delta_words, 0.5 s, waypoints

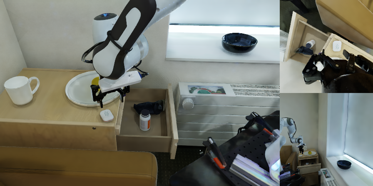R -108 568 626, -2 100 1, -91 -2 -41, 76. Camera 829, 0 64 77, 100 0 0

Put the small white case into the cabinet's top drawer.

R left 22 down 1 near 13 ccw 4 tipright 1
